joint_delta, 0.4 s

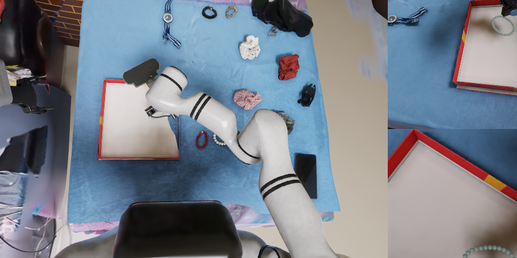R joints 80 118 -121 -44 -126 -75 201, 389 23 56, 14 9 -99, 55 -83 0, 0. L joints -21 -76 77 74 100 89 -96, 389 327 172, 31 -41 -86, -95 -19 -25, 63. Camera 149 5 861, 21 -12 -97, -2 -99 12

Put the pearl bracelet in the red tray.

R387411486304501407562500 L500500500500500500500501
